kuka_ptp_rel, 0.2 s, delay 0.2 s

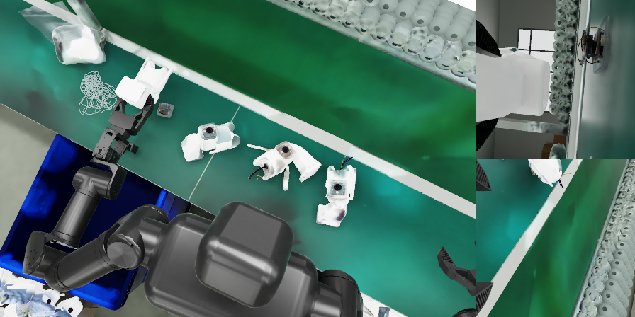R joints 29 -35 -74 -122 -10 48 94, 269 -537 619, 70 42 -58, 52 -85 0, 94. L joints 50 40 32 -118 -127 11 7, 402 471 523, 100 -5 -5, 4 100 -7, 64. Camera 85 20 1554, 20 7 -98, 34 -94 0

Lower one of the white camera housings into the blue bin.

L: PTP_REL {A1 3.49, A2 0.78, A3 5.98, A4 -4.77, A5 3.63, A6 -3.24, A7 -1.39}
L: GRIP(22.9)
